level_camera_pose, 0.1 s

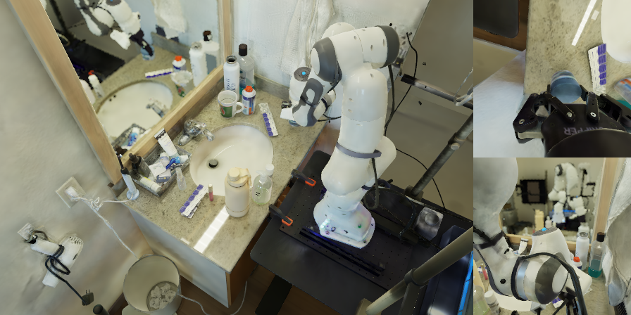R 275 1117 1049, 10 95 28, -96 1 28, 71. Camera 1193, 0 81 59, 100 0 0
R569779512510595528404501528071

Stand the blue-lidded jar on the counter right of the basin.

R575782518509595530404500528031
